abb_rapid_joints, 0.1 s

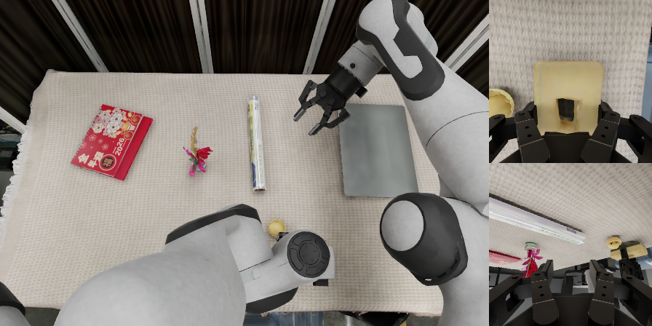R joints -14 68 24 -46 16 72 3, 634 -139 146, -57 57 -59, -71 -70 1, 46. L joints -26 18 -21 -145 20 160 -21, 287 -90 34, -1 2 -100, -100 -2 1, 62. Camera 245 2 846, 36 1 -93, 7 -100 1
T_ROB_R: MoveAbsJ [-14.2,67.5,24.0,-45.6,16.1,72.1,3.4], vmax, fine, tool0;
T_ROB_R: g_MoveTo 45.6;
T_ROB_L: MoveAbsJ [-26.1,17.6,-20.6,-145.5,19.7,159.7,-20.7], vmax, fine, tool0;
T_ROB_L: g_MoveTo 61.8;

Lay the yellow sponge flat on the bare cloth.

T_ROB_R: g_MoveTo 46.1;
T_ROB_L: MoveAbsJ [-27.7,19.6,-18.6,-145.5,22.1,163.0,-22.7], vmax, fine, tool0;
T_ROB_L: g_MoveTo 21.8;
